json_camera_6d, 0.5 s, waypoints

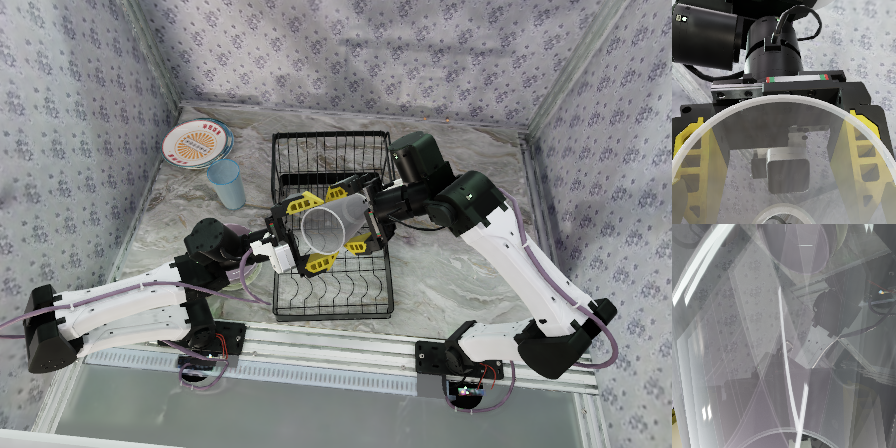R 7 -6 697, -83 23 50, 35 92 17, 77. L -19 8 671, 96 -26 -14, 29 93 21, 84. Camera 947, 1 -49 -87
{"right": {"position": [0.007, -0.006, 0.697], "rotation": [0.424, -0.315, 0.849, 0.352, 0.921, 0.165], "gripper": 0.077}, "left": {"position": [-0.019, 0.008, 0.671], "rotation": [-0.072, 0.242, -0.968, 0.286, 0.934, 0.213], "gripper": 0.084}}

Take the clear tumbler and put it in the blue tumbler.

{"right": {"position": [0.007, -0.006, 0.698], "rotation": [0.424, -0.315, 0.849, 0.352, 0.921, 0.165], "gripper": 0.091}, "left": {"position": [-0.018, 0.009, 0.672], "rotation": [-0.066, 0.235, -0.970, 0.282, 0.937, 0.208], "gripper": 0.069}}
